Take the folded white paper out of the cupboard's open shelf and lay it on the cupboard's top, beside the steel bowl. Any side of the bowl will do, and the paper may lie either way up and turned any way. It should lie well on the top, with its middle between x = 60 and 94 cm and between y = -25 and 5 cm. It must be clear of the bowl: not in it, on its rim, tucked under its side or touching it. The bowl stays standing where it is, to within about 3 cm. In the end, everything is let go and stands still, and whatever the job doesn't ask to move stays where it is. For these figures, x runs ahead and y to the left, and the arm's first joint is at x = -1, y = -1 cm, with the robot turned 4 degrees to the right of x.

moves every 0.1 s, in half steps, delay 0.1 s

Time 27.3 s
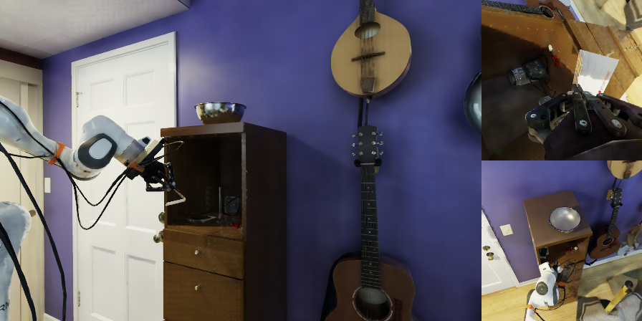C500 R438523493567566534437575480001e313472391

R445346488503522503499
R453338505503516506499
R463334515500514506499
R469334520500514506499
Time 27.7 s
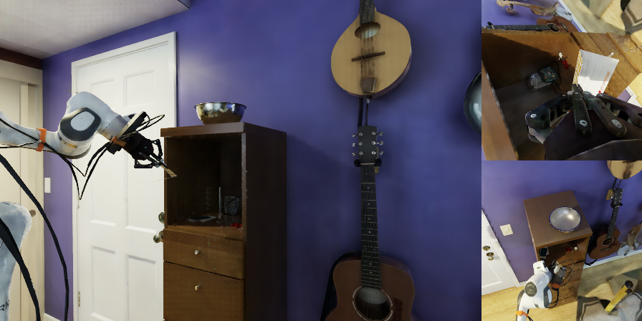C500 R431502490573563526437577489001e302483389

R469334523499512507499
R468334525500512508499
R465332527500512508499
R465336530500510508499
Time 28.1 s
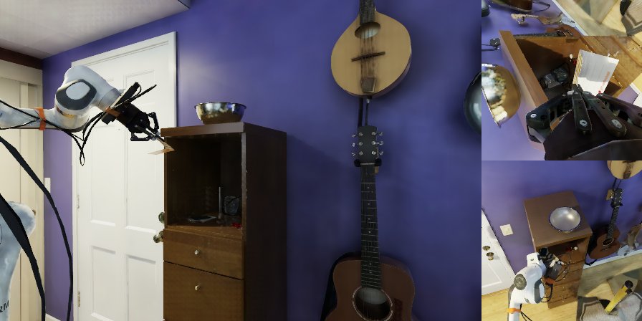C500 R427479491576562520437578494001e303483395

R469338534499508510499
R482356547500506511499
R493372560499504513499
R510406579500502514499
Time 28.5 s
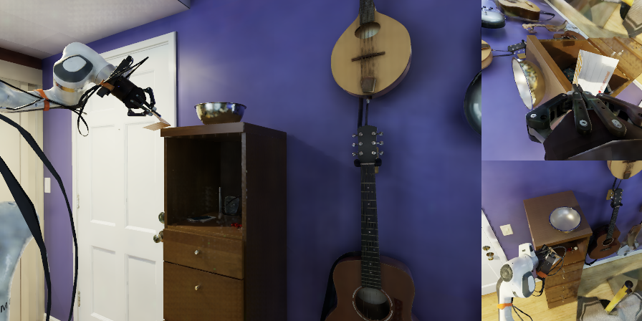C500 R424458494578561514438579499001e309479403

R521432593500500514499
R520454580500498511499
R521470582500496511499
R520480583500494511499
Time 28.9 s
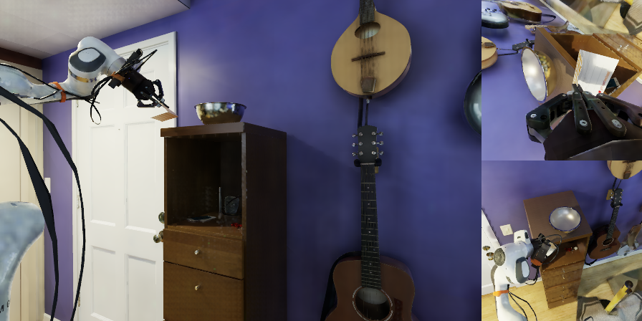C500 R429450505578562511437578501001e320473414

R521486590502492510499
R511486569502492510499
R514488569502492510499
R513490571502492510499
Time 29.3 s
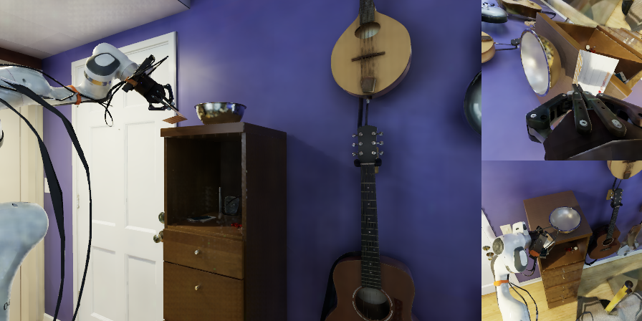C500 R435451516577562510437578501001e329472421

R511492572502492510499
R505490558502492510499
R495498540502492510499
R485504527502492510499
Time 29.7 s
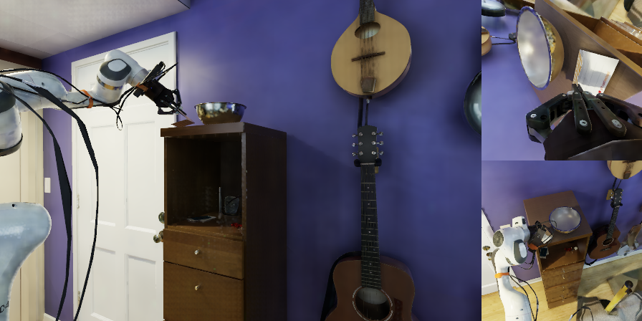C500 R441453525577563511437578501001e337472427

R476510522503492508499
R475510520503492508499
R478510517502492507499
R480506514502492507499
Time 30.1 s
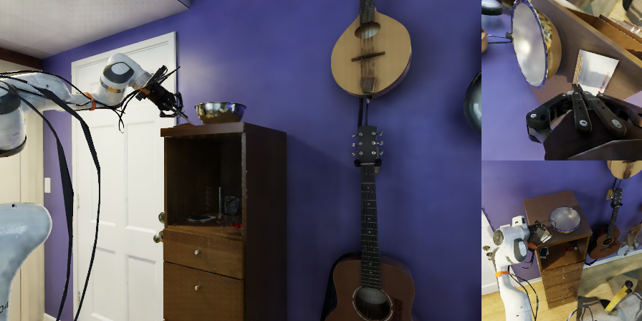C500 R442456527576564510436577501001e338472429

R482506513503492506499
R483506512503492506499
R482508510503492506499
R479510510501490504499
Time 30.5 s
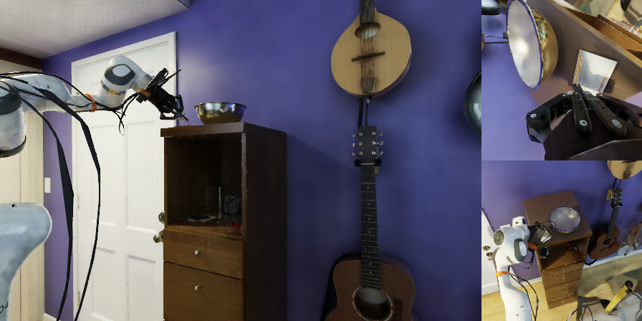C500 R442459527576564510435576501001e338472429

R476506510503490503499
R475504509501492504499
R476502507503492506499
R475502506502492507499
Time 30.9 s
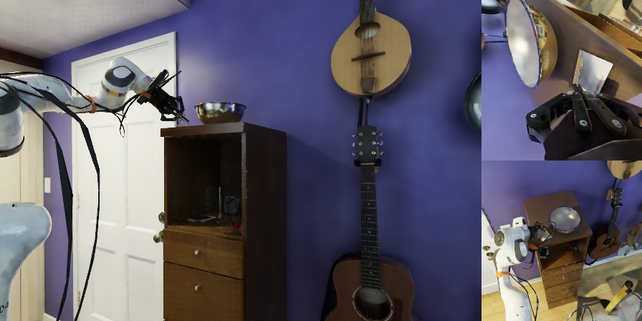C500 R442459528576564510436577501001e337472428

R476502507502492507499
R475502506502492507499
R477502506502492507499
R482502505502494507499
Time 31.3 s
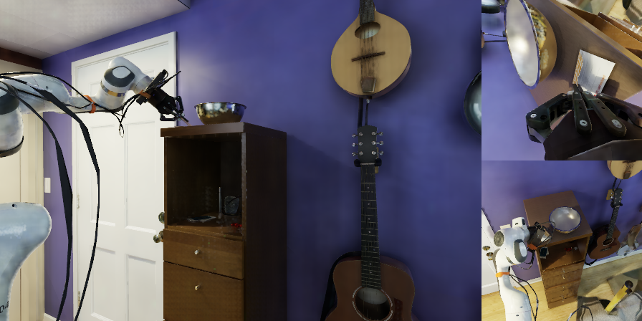C500 R441459528576564511436577501001e337472428

R489502503500494506499
R496502501501496504498
hold
hold
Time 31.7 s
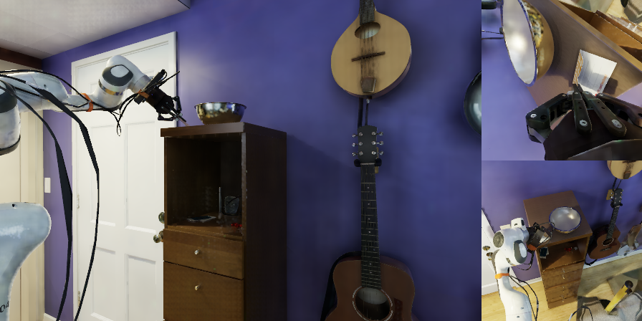C500 R439459529575565513434576500001e337471427

hold
hold
hold
hold
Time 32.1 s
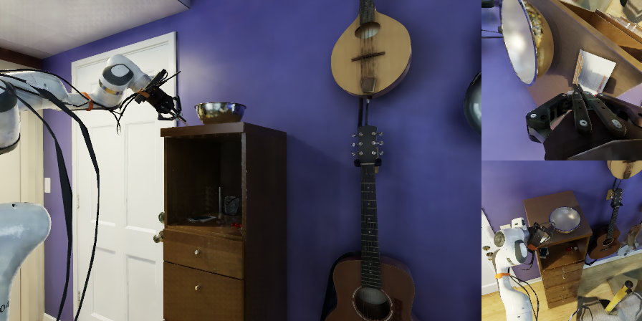C500 R439459528574566514434575500001e337471426

R499502501500500500527
R499502501500500500527
R500500500499502499523
R503492500499502496515
